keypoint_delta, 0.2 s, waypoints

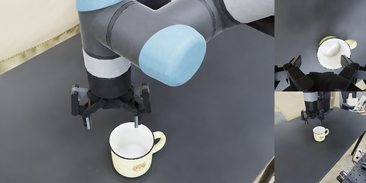R -48 510 409, 0 100 -1, 100 0 4, 85. Camera 642, 0 72 70, 100 0 0

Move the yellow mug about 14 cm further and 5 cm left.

R494509496500501499500500500
